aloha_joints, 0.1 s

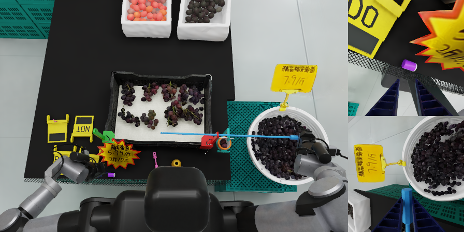R joints -1 -145 50 -122 -133 -10 -7, 317 -560 319, 53 -33 -78, -82 2 -57, 17. L joints 16 74 -13 -123 67 60 34, 179 322 83, 6 -20 -98, 47 -86 20, 29. Camera 79 -8 1394, 29 -1 -96, 1 -100 2
[0.286, 1.297, -0.228, -2.146, 1.168, 1.044, 0.588, 0.28, -0.018, -2.526, 0.881, -2.124, -2.325, -0.179, -0.124, 0.16]

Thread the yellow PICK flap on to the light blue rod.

[0.349, 1.315, -0.123, -2.022, 1.245, 1.013, 0.491, 0.27, 0.127, -2.677, 0.704, -2.180, -2.430, -0.109, -0.088, 0.00]
